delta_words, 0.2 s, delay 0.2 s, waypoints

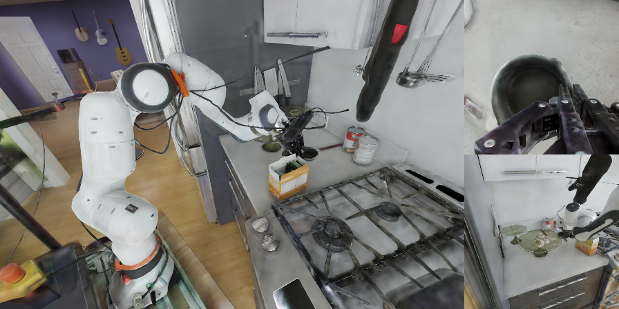R 257 510 686, 55 83 -12, -69 36 -63, 8. Camera 589, -6 56 83, 99 10 0

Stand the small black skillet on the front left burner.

R left 1 up 72 near 15 cw 9 tipleft 1 close 8
